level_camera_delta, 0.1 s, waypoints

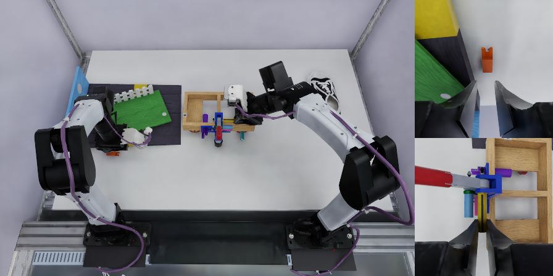R 74 780 495, -77 63 12, 3 -16 99, 11. L -351 906 467, 3 100 -1, -5 -1 -100, 25. Camera 955, -2 88 48, 100 2 0

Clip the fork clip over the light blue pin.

R501499501501499500489 L498527498500500499499
